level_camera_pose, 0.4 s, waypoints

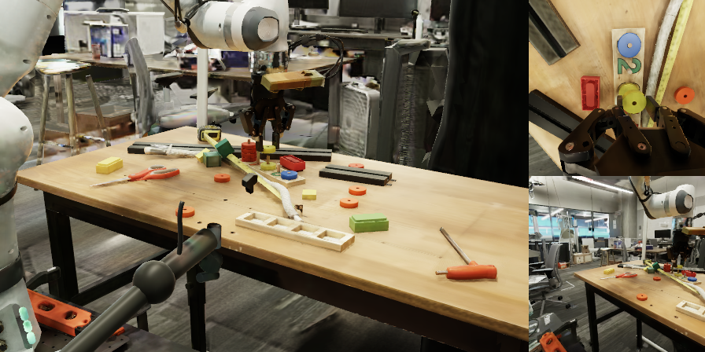R 9 368 1385, 1 100 0, -85 1 -53, 35. Camera 437, 0 30 95, 100 0 0
R502592596501600500415501447035

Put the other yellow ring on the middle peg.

R503594597500600500417500444012
